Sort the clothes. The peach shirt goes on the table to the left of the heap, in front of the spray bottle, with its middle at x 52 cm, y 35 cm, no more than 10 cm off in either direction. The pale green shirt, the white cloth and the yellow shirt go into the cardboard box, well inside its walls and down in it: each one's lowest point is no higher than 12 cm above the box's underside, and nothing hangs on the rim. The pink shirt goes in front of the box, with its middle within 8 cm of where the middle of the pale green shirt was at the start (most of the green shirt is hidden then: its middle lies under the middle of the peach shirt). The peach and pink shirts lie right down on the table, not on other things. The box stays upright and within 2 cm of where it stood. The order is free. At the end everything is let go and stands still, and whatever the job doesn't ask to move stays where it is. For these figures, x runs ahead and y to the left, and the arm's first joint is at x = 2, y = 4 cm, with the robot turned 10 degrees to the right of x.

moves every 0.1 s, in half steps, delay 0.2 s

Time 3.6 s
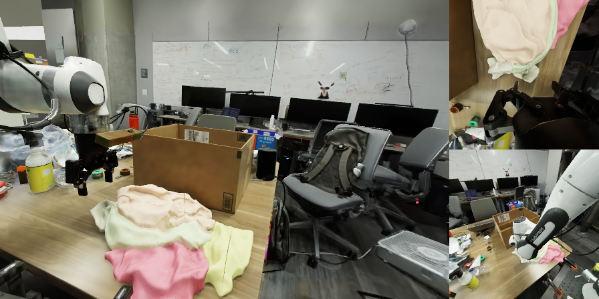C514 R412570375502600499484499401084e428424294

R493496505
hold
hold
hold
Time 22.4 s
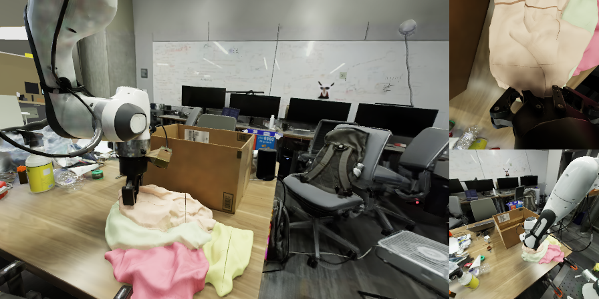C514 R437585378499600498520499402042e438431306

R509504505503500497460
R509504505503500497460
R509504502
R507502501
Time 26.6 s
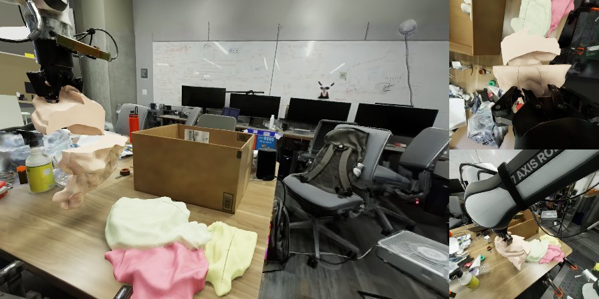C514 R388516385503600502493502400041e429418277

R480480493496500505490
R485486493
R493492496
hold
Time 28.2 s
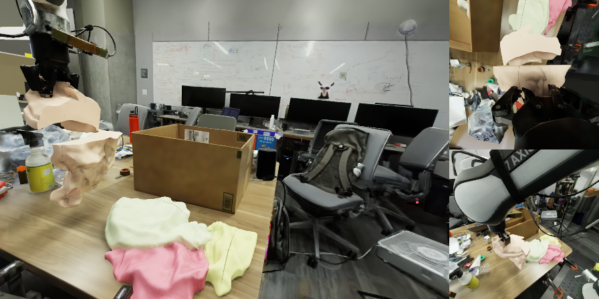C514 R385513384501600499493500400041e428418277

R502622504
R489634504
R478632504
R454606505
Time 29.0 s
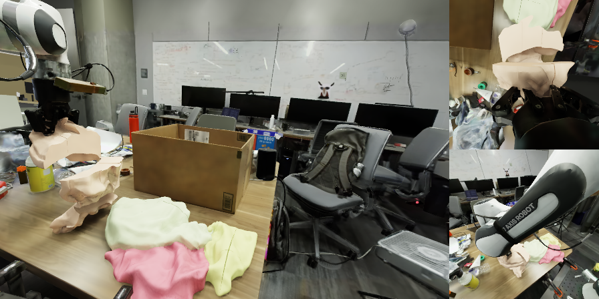C514 R379542384501600498494499400041e422422288

R409560513
R413566515
R416570517
R416568517
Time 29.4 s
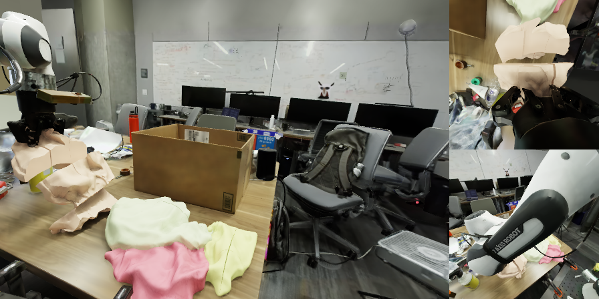C514 R367550383500600499494499400041e417426294

R415568519
R409562519
R406556519
R402548521506500500490
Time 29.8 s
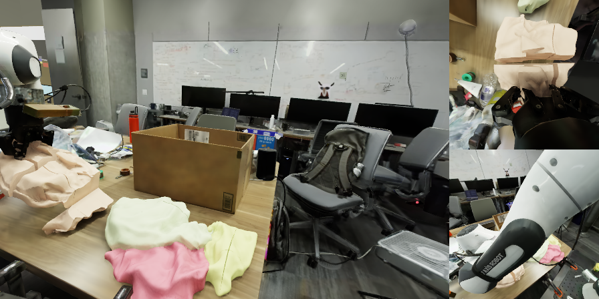C514 R356560384500600498493498400040e411431301

R399540521507498498490
R399538521507498498490
R399540521505500497490
R414548520505500497490
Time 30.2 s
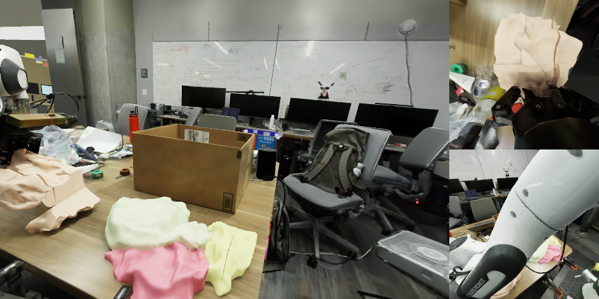C514 R343566384499600498494498400040e405437306

R429554518505500497490
R450562518504500495490
R464566517504500495490
R473570516505500497490
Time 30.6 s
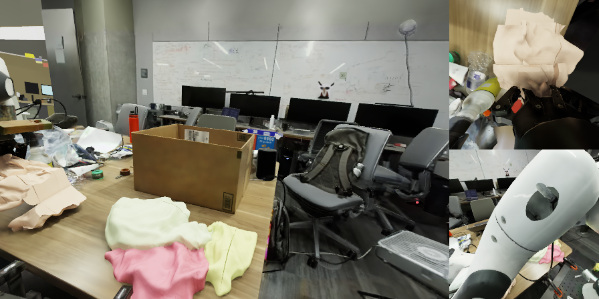C514 R332573385498600498494497400040e399444310

R478574516505500497490
R481572513507500495490
R481568510507500495490
R482548511505498497490
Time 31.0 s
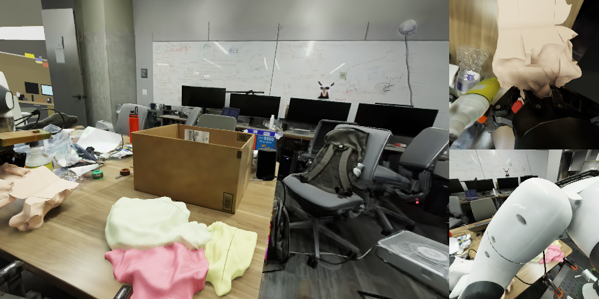C514 R330583385499600497493497400040e396450314

R485528511507498498490
R488514511507498498490
R492508509507498498490
R492506509507498498490
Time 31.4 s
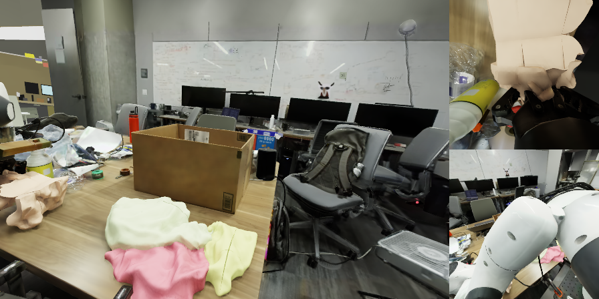C514 R329587386499600497493497400040e394453315

R493506508505498497490
R493506505505500497490
R495506503
R497504503
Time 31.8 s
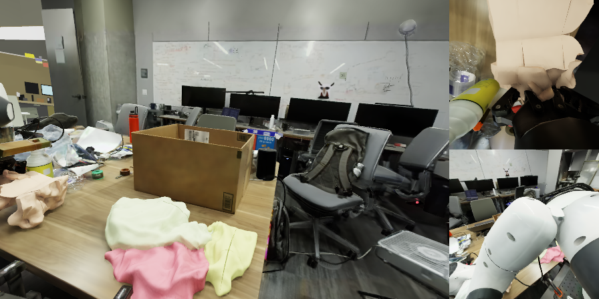C514 R328587386499600499494499400040e394454315

R502502504
R505500504
R505500504
R503500503
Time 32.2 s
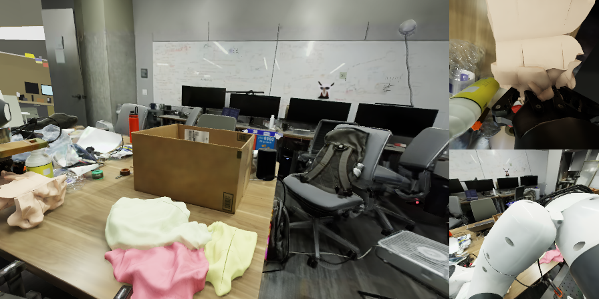C514 R327587386500600500493500400040e393454315

hold
hold
hold
hold
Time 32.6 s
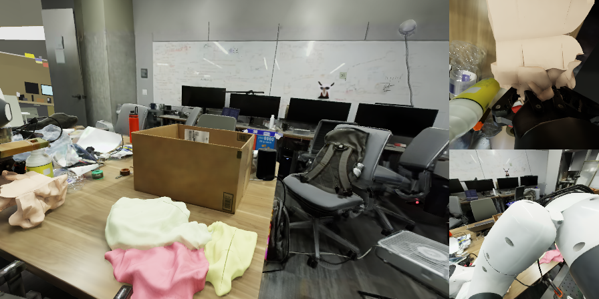C514 R328587387500600500493500400040e393454315

R517492499
R535482499
R558480500
R576478498
R586484493
R587488485
R577496479
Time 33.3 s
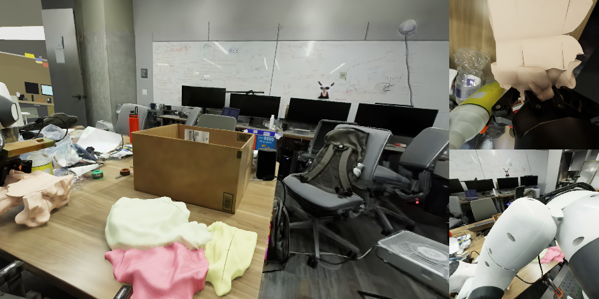C514 R335587390501600501491501400040e396453316

R566500476
R549498474497494500490
R536496473497494500490
R529496472
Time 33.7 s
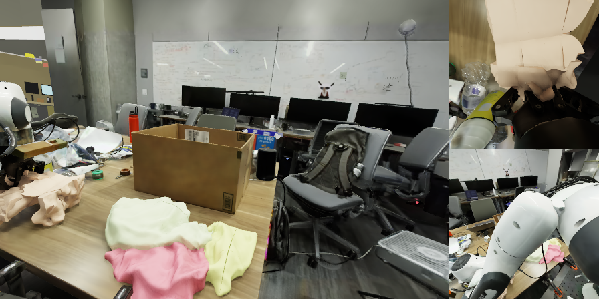C514 R342588391500600501491502400040e398451316

R525496474
R524496473
R522496474
R521496476
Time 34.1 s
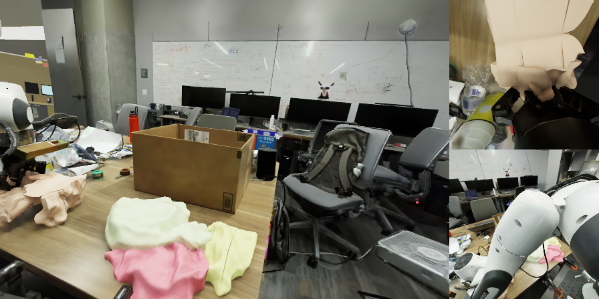C514 R343588390500600502492502400040e399450316

R516498479
R506498484
R498498490
R493498496
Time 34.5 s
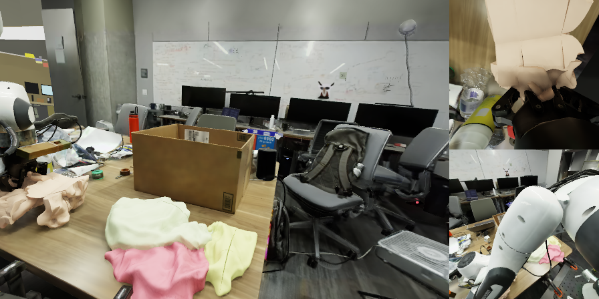C514 R346588388501600500494501400040e400448315

R492498501
R493498505
R495498506
R496498507
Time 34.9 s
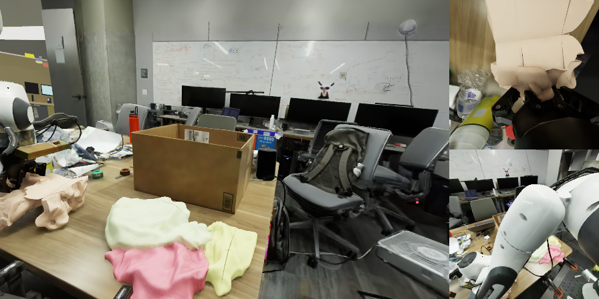C514 R346588386501600500494500400040e401448315

R496498507
R496498507
R496498507
R496498507
R498500506
R496500505
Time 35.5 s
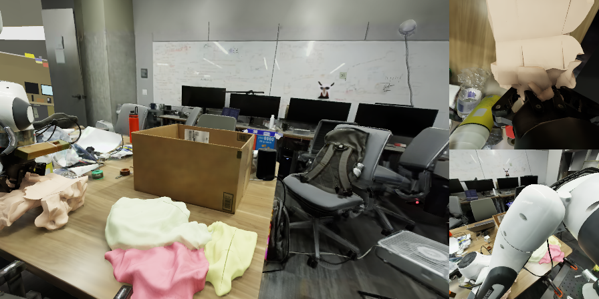C514 R346587387500600500494500400040e401448315

R497502503
hold
hold
hold
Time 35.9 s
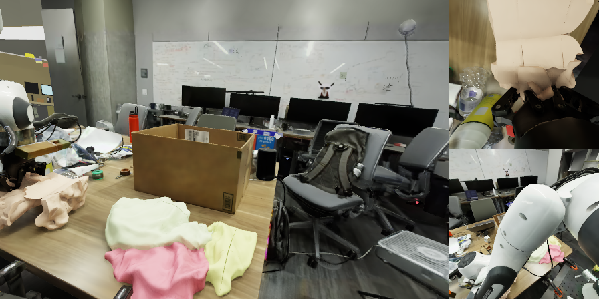C514 R345587387500600500494500400040e401448315

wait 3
R500504500500502500521
R500504500500502500521
R500502500500500500521
R500502500500500500514
R501502498500500500505
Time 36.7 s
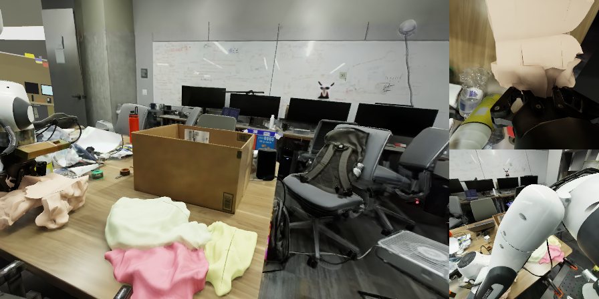C514 R345587387500600501494501400055e401448315

hold
hold
hold
hold
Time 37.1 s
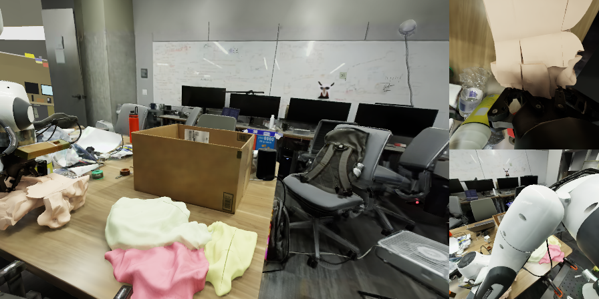C514 R345587387500600500494500400061e401448315

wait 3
R501478498
R501456498
R501414498
R503374497
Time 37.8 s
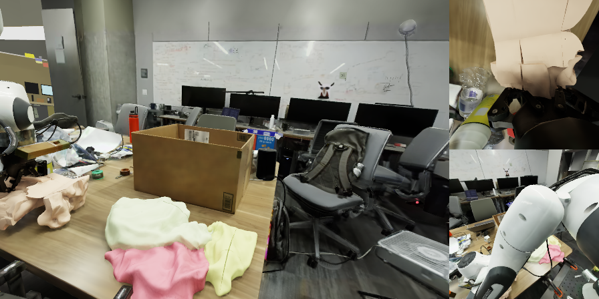C514 R345586388500600501494501400061e402446314

R511332491
R520306486
R569332467497498500486
R614370448497498500486
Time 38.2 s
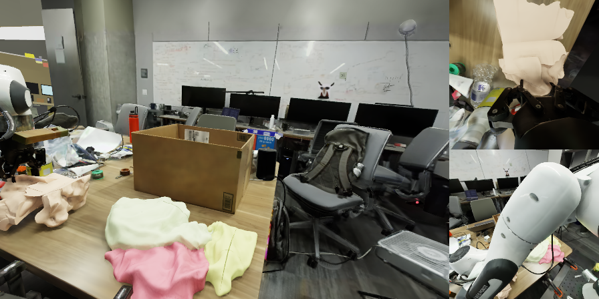C514 R345567390501600501493502400060e406439308

R658428428496496502488
R680470415496496502500
R686490408496494502500
R682496409499494504500
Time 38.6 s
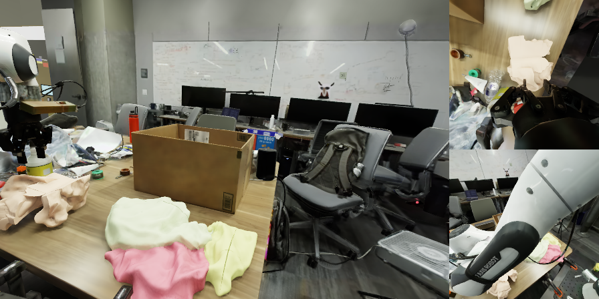C514 R365556385502600500494500400046e416428298

R678494411502494504500
R678490414503494505500
R677488415503494505500
R673488417505494507500
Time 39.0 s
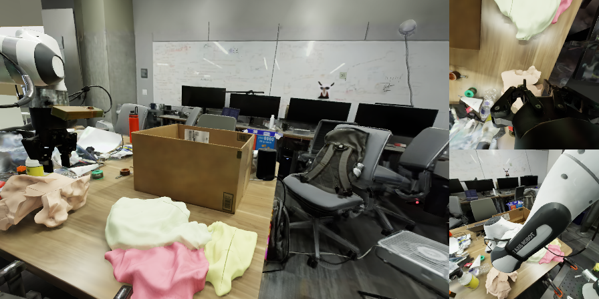C514 R389558377503600498495498400046e424423290

R670494420505494507500
R667502420505494507500
R663512422505494507500
R661522425506494505500
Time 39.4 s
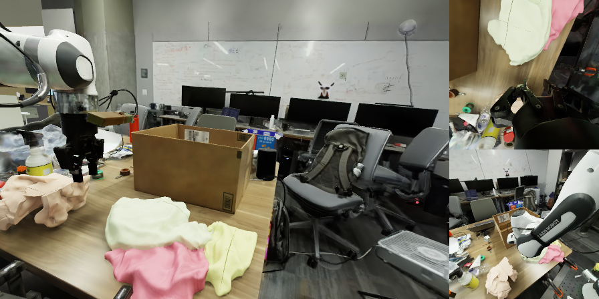C514 R416559367503600497497497400046e432419281

R643526433506494505500
R628528442506494502500
R596522454506492502500
R574516464506492502500
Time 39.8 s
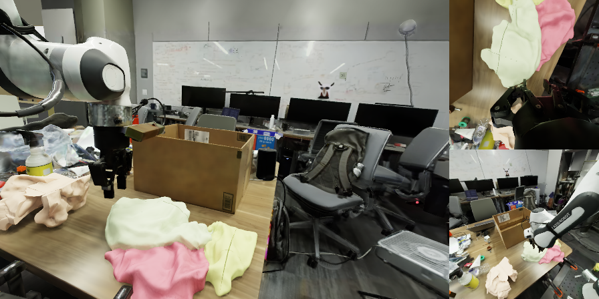C514 R439564358501600497497497400046e437418277

R541506477504492501500
R519500487504494501500
R505496494504494501500
R503496497506496500500
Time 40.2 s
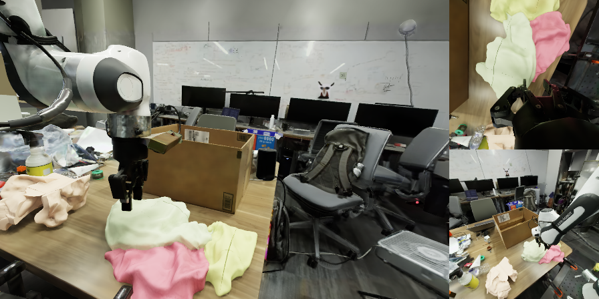C514 R448567354501600497498497400046e439418277

R503496497506496500500
R502496494504496501500
R502496494
R502494494
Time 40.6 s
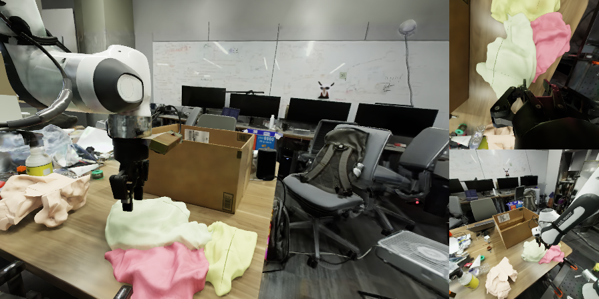C514 R448567354501600498500498400046e439418276

R501492496
R498492499
R498494499
R497496500
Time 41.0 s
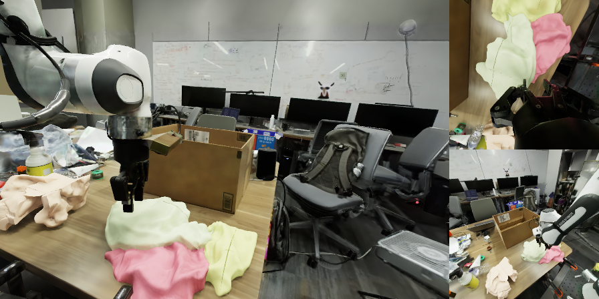C514 R449567354500600499501499400046e439417276

hold
hold
hold
hold
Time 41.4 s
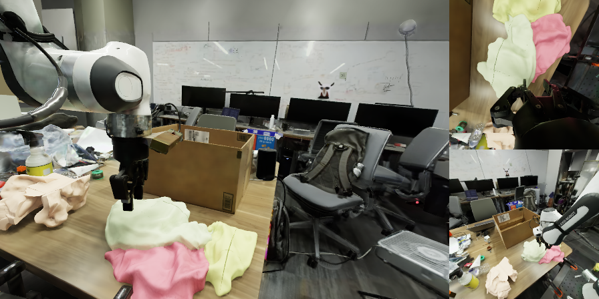C514 R449566354500600500501500400046e439417274

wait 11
R502520501
R502538501501498498500
R502564504501496498500
R502586507501494498500
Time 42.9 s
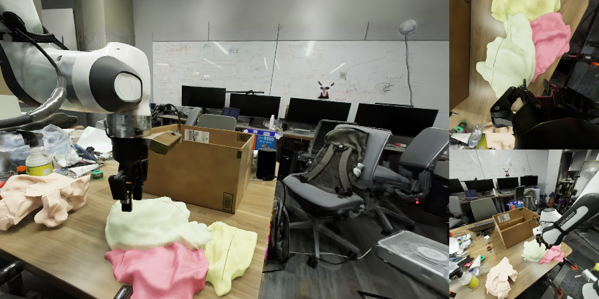C514 R448567353500600499500499400046e439418277

R503598505
R503602505
R502590510
R498576514
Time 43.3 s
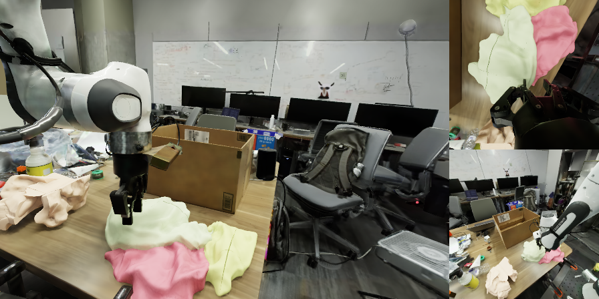C514 R449580352500600498502498400046e438421288

R500562518
R503552518
R504546517
R502544515
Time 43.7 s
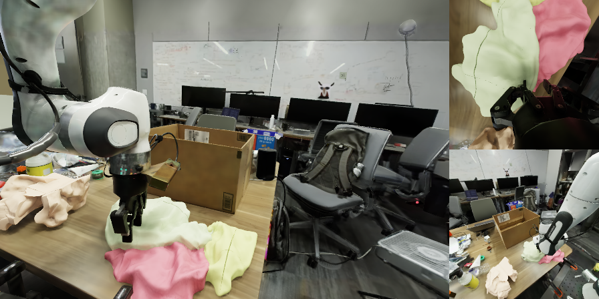C514 R448588352501600498503498400046e438426298

R501532514504500501460
R500520516504500501460
R498512514504500501460
R498504514504500501466
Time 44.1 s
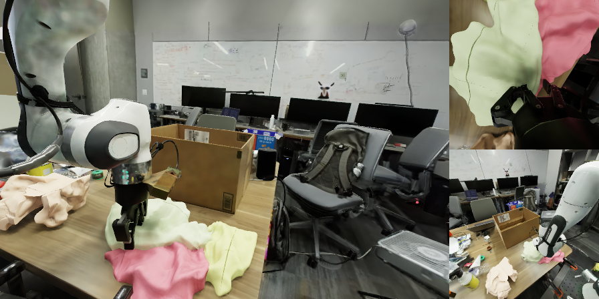C514 R449593352501600497502497400035e438428303

R498502511504500501475
R499502513504500501484
R499502510504500501486
R501502508503498500486
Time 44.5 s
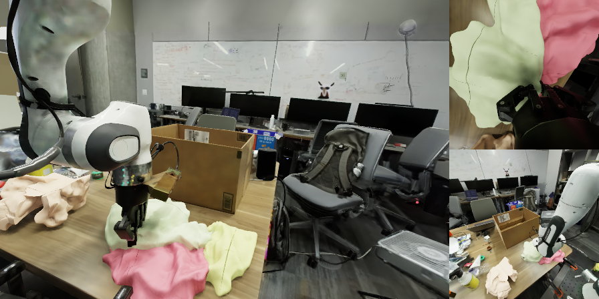C514 R449593353501600498502498400015e439429304

R499502504501498498486
hold
hold
hold
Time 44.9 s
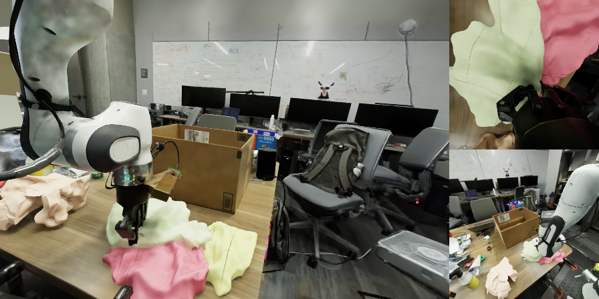C514 R449593354500600500502500400015e439429304

hold
hold
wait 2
R505502497
R505500497
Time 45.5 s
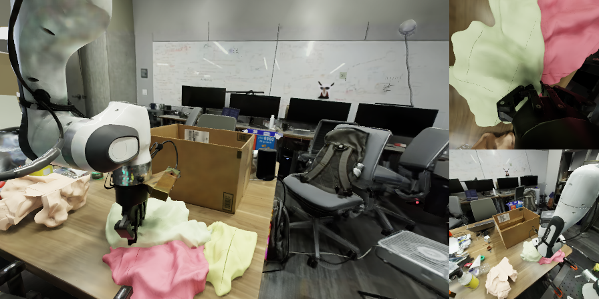C514 R448593354501600500504500400015e439430304

R505500497
R504500498
R503500497
hold
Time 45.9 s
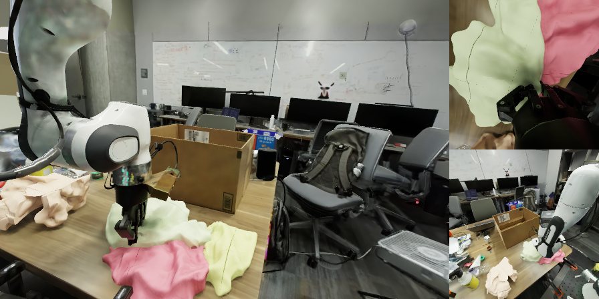C514 R448593354501600500504500400015e439430304

R500478497
R500456497
R498418499
R494382498
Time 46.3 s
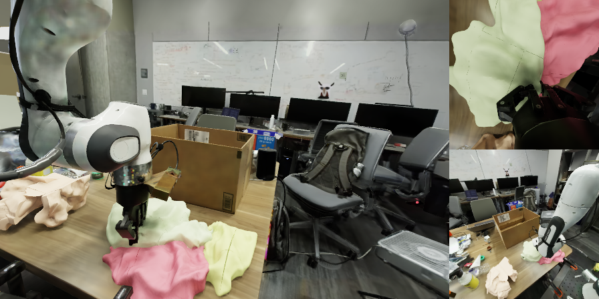C514 R449593354502600500503500400015e438428302

R493352496
R490336494
R492322485503498505490
R493314478503496505490
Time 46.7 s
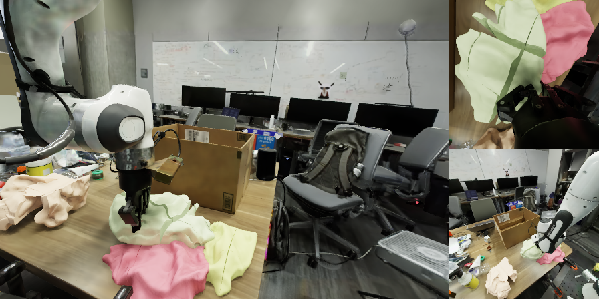C514 R451580357503600498503498400015e438423291

R495302475503492505490
R500292473505490504490
R504286477503488503490
R510284479503488503490
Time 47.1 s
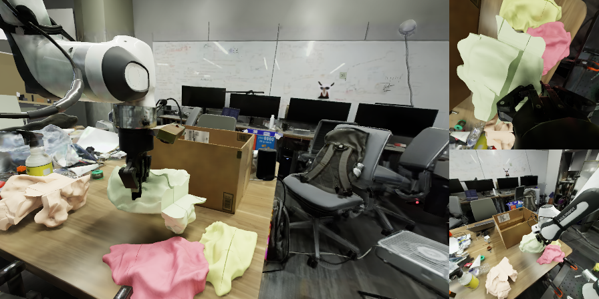C514 R451555356501600498506498400015e439417267

R513286482503486503490
R514290483503484503490
R518296492503482503490
R518298500503482503490
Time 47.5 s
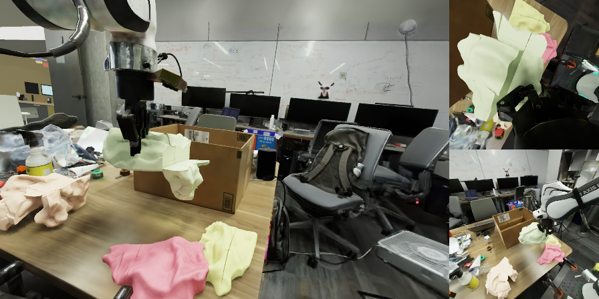C514 R453522355501600499510499401015e440417245

R528310529502480501490
R535322554502478501490
R546356596504476498490
R554386629507474498490
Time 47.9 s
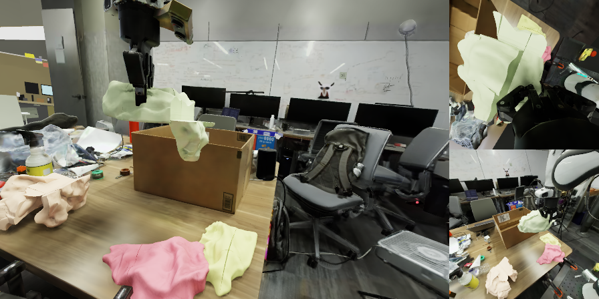C514 R457498358501600502516501401015e441418241

R561430659505476497490
R563462677504476495490
R561482689504476495490
R558492699507476498490
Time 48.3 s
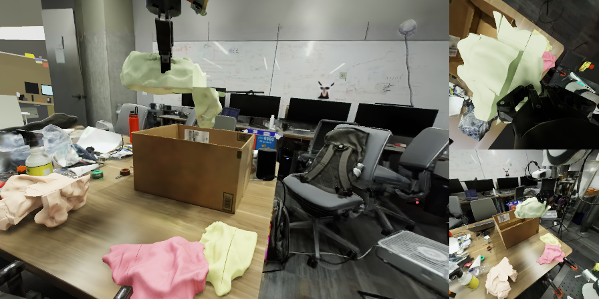C514 R469485378505600508525506403015e441417257

R555492702508476499490
R557488703511478499490
R558484702513478501490
R561484701513478501490
